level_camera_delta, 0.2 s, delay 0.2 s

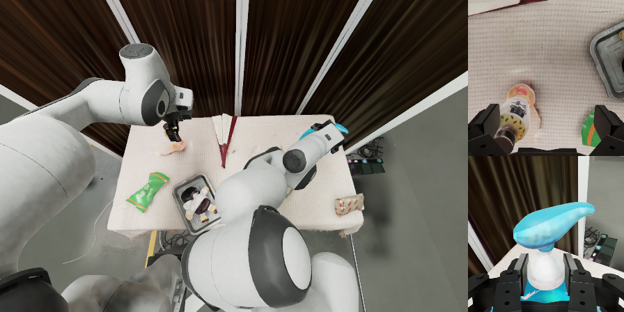R 400 617 356, 69 47 55, 56 14 -82, 31. L -209 588 353, 0 100 0, 4 0 -100, 85. Camera 861, 1 92 38, 100 -1 0

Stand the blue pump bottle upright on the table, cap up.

R495501506502501496469 L500500500500500500501
